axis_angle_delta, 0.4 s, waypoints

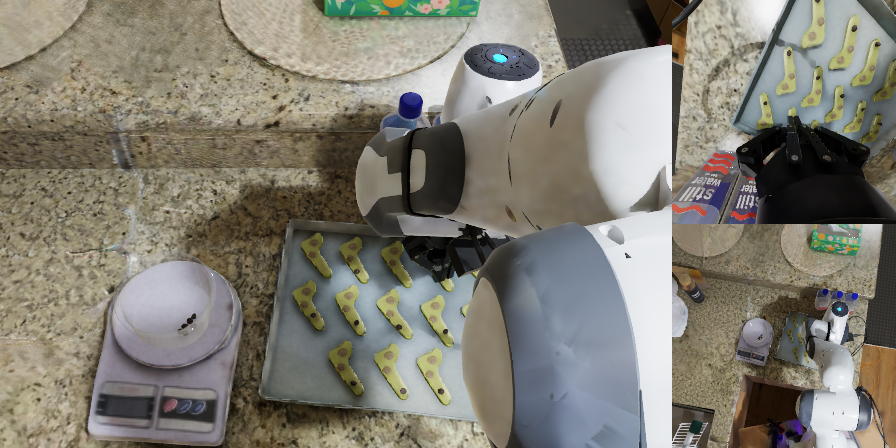R 516 -159 24, 0 0 -100, -2 100 0, 6. Camera 90 180 812, 55 -24 -80, -37 -93 2

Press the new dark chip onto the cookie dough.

position: 0.0 0.0 0.5; rotation: -0.27 -0.65 -0.71 0.1; gripper: 2.1
